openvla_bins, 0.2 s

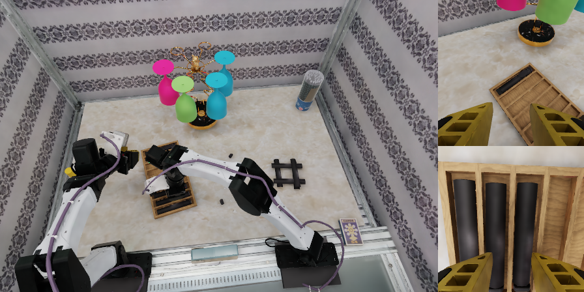R -170 166 950, -22 56 80, -33 -81 48, 36. L -304 18 877, 31 -37 88, 94 27 -22, 35. Camera 933, 0 -53 -85

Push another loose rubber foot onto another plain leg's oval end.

169 135 124 130 141 121 102 171 140 118 135 161 181 96
